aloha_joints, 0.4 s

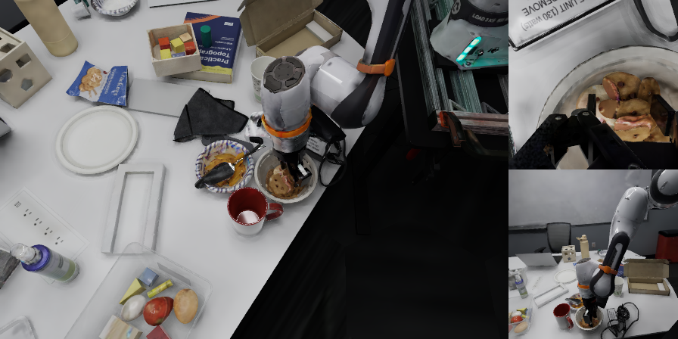R joints 21 46 17 -114 -15 154 11, 413 369 30, -15 3 -99, -56 82 11, 57. Camera 479 749 785, 3 -45 -89, -100 -9 1
[0.367, 0.808, 0.300, -1.994, -0.253, 2.687, 0.186, 0.65]

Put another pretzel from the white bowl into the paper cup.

[0.366, 0.819, 0.302, -1.986, -0.227, 2.687, 0.148, 0.65]
